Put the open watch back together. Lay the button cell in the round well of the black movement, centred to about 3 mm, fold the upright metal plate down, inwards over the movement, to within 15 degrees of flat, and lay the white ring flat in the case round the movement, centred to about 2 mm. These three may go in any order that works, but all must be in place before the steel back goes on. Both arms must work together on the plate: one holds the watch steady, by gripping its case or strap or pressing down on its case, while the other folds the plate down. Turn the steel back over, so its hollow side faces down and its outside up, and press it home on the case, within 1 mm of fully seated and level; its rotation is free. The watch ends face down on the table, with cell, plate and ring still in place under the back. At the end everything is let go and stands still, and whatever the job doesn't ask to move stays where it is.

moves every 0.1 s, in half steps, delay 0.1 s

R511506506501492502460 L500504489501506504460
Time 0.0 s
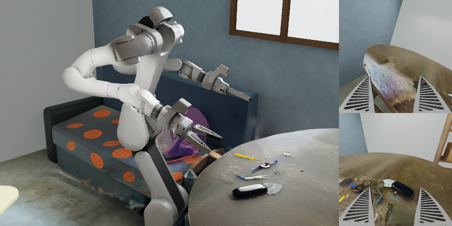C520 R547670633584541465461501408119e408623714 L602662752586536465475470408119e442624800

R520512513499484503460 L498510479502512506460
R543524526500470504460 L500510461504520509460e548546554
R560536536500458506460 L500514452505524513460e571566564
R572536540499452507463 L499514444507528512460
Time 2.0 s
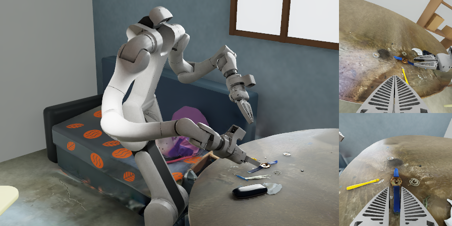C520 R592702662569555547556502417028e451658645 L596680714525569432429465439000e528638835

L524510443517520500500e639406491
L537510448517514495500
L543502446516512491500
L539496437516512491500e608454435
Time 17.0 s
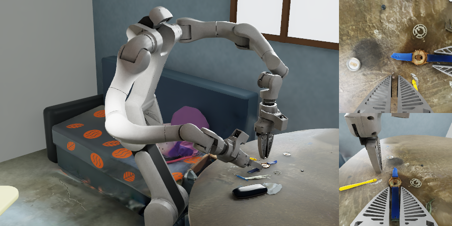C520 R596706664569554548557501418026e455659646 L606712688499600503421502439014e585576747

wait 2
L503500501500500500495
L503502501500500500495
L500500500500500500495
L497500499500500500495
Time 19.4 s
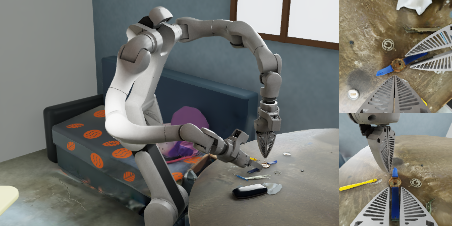C520 R596706664569554548557501418026e455659646 L603705675501600505401502487000e573572731

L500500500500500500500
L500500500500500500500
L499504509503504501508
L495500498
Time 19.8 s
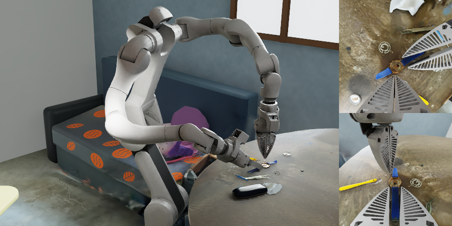C520 R596706664569554548557501418026e455659646 L602705674501600505400501493000e570570728

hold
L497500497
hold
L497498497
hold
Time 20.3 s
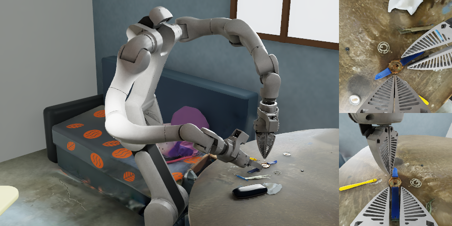C520 R596706664569554548557501418026e455659646 L602705674501600505400502494000e570570728

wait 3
L503500507500508500521
L506500515498514501521
L513502521498520501513
L517502526498522501500e513480521
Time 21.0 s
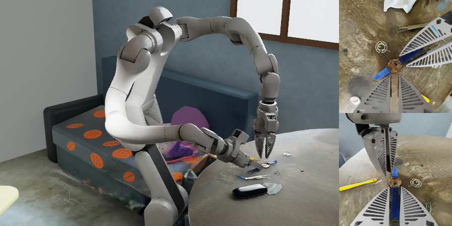C520 R596706664569554548557501418026e455659646 L602705676501600504400501501019e571568730

L512506519498518501500
L512506513499514498500
L506508509500508500500
L501508504
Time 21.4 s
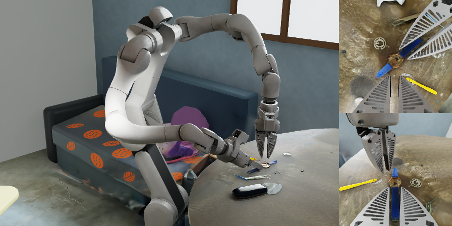C520 R596706664569554548557501418026e455659646 L604707679501600503401501513020e573566733

L503506501
L503504503
L501502504
L501502504
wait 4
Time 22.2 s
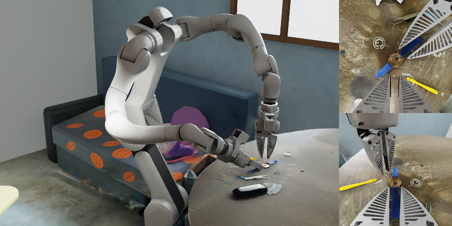C520 R596706664569554548557501418026e455659646 L604707679501600503401501513020e574566733

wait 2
L500508500500500500494
L500512500500500500494
L500510500
L500508500
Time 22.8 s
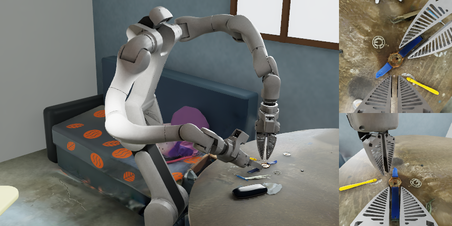C520 R596706664569554548557501418026e455659646 L604709680501600504401500513014e574567733

L502508499
L503508501
L503508501
L502506499
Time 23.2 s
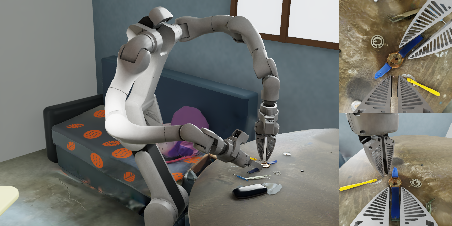C520 R596706664569554548557501418026e455659646 L604710680501600504401500513014e574568733

L502506499
L502504499
L502504499
L502504499
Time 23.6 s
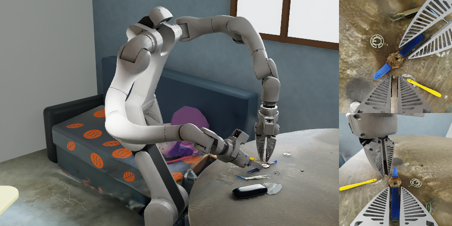C520 R596706664569554548557501418026e455659646 L604711680501600504401500513014e574569733

L502504499
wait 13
L502502499499500498495
L502502499499500498495
L500502500500500500495
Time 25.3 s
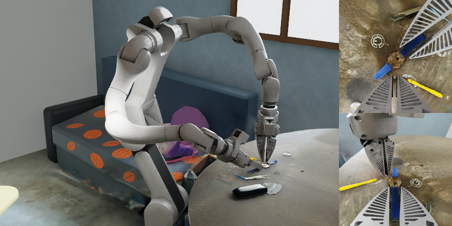C520 R596706664569554548557501418026e455659646 L604712680502600503401501513008e574569733

L496502500501500502495
L496502500500500500495
hold
hold
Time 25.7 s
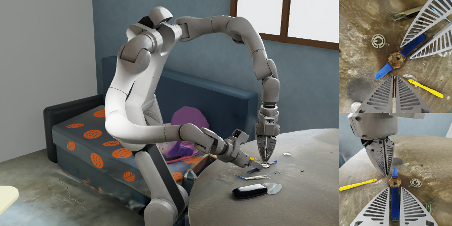C520 R596706664569554548557501418026e455659646 L605712680502600503401501513005e574569733

L497500499501500502508
hold
hold
hold
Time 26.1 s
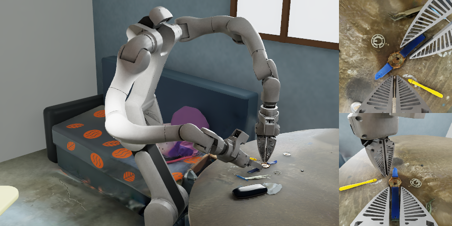C520 R596706664569554548557501418026e455659646 L604712680501600504401501513005e574569732

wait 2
L498496501
L498490501
L497482486
L497474471
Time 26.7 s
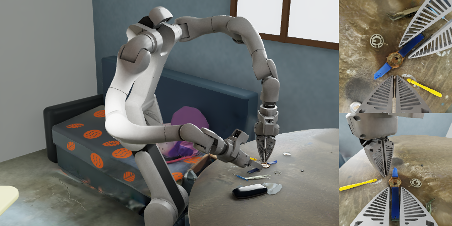C520 R596706664569554548557501418026e455659646 L604711680501600504401500514005e573569732

L493466455
L490458444503500497500
L493472451
L496488463e477518475
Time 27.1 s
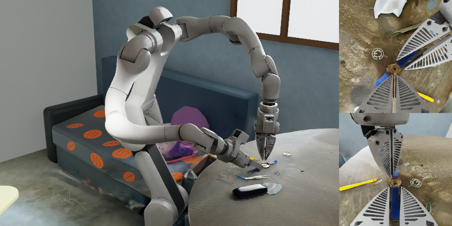C520 R596706664569554548557501418026e455659646 L601705671501600504401500514005e568569726

L498506486e494520491
L497520503
L502516506
L505510502
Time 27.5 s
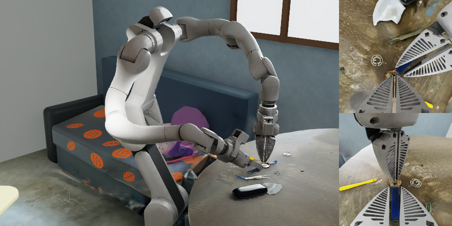C520 R596706664569554548557501418026e455659646 L600707667501600504401501514005e566573723

L507504501
L507500501
L506498500
L506498500
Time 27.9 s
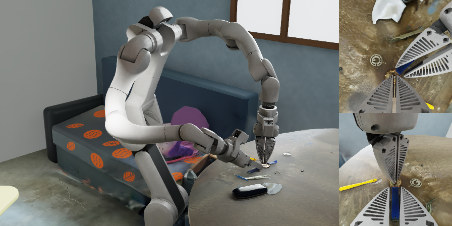C520 R596706664569554548557501418026e455659646 L600708668501600504401501514005e566574723

L506498500
L506496500
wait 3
L502502499
L502506499
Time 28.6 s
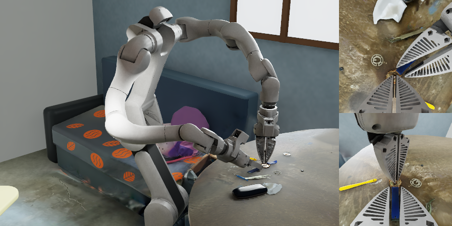C520 R596706664569554548557501418026e455659646 L601708667502600505401501514005e565574723

L498510501
L497510499
L500508500
L498506501e509504505
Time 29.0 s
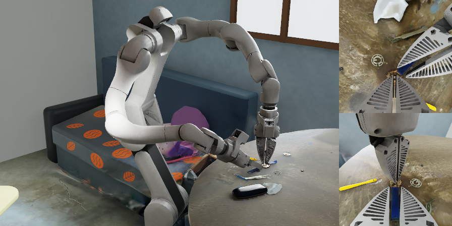C520 R596706664569554548557501418026e455659646 L601709667502600505401501513005e565575723

L498506501
L496510506
L498506505
L497502503
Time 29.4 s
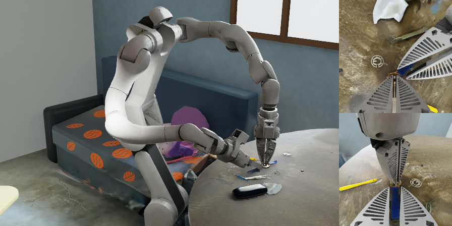C520 R596706664569554548557501418026e455659646 L601710667502600504401501514005e566576723

L497502503500498500514
L497502503500498500505
L497502503
hold
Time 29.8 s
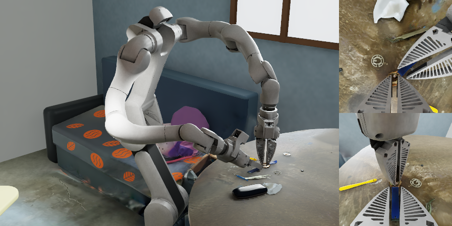C520 R596706664569554548557501418026e455659646 L601710667502600504401502513012e566576723

hold
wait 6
L500494500
L498490501
L503482501
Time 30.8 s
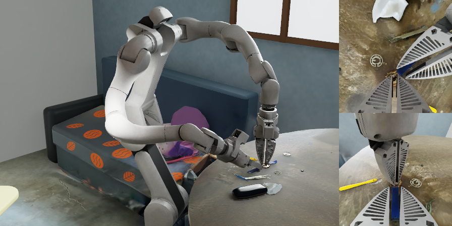C520 R596706664569554548557501418026e455659646 L601710667502600504401501513010e566575723

L504476500
R500496500499500503500 L517480510500498500535
R500494500 L528486521500496500535
R504488500497498503500 L552486544500492500519
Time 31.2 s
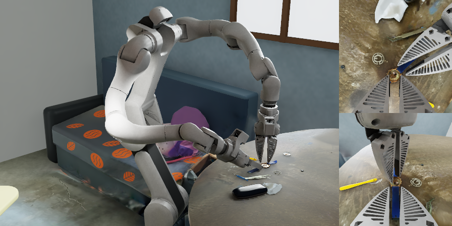C520 R595706664568555548557502418026e455659646 L602706669501600504401501512033e568573725

R508484503496498506500 L570482560498490501500
R517484510496498506495 L587482573497488499500
R523488514496498506495 L594482578497488499500
R527492513494500507495 L592488577498488501500
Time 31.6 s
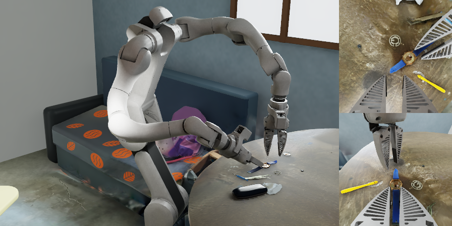C520 R597704665565559548558502418022e459659644 L616704682500600504400500504043e575570733

R529492512496500506500 L587492573498488501500
R525494509 L569500554497490499500e525514535
R521496504498500501500 L550508538497494499500e519518527
R512500504 L520520524
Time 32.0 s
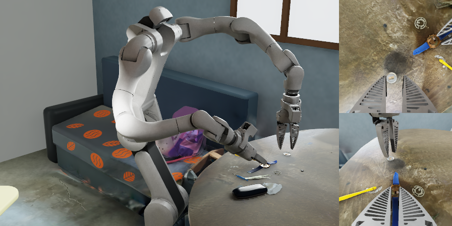C520 R601703668563562547558503419018e465659643 L631703695500600503400500497043e580571740

R509500501 L509522507
R504502500 L504518499
L504512499
L504506499
